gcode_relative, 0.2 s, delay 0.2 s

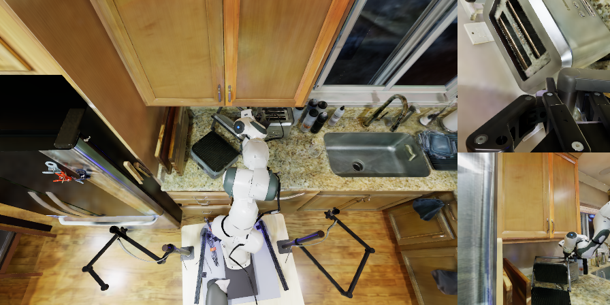R 675 -253 287, 53 -50 -69, -44 53 -72, 21. Camera -121 54 1436, 46 -6 -89, -14 -99 0

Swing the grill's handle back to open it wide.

G91 G1 X-0.3 Y-0.6 Z-0.8 A-0.1 B0.2 C0.1 S43.5
